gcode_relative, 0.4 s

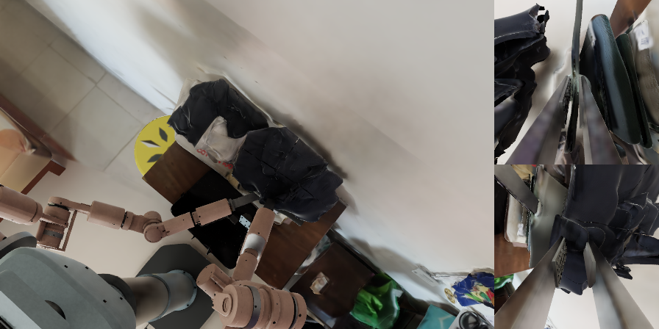R 494 -164 291, 76 25 -59, 57 17 80, 21. L 503 -106 156, 86 -50 -5, 3 15 -99, 9. Camera 312 -228 1608, 17 14 -98, 63 -78 0

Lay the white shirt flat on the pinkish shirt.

T1 G91 G1 X0.0 Y0.0 Z0.0 A0.0 B0.0 C0.0 S0.0
T2 G91 G1 X-3.3 Y-0.6 Z2.0 A-0.1 B-0.6 C0.0 S0.0
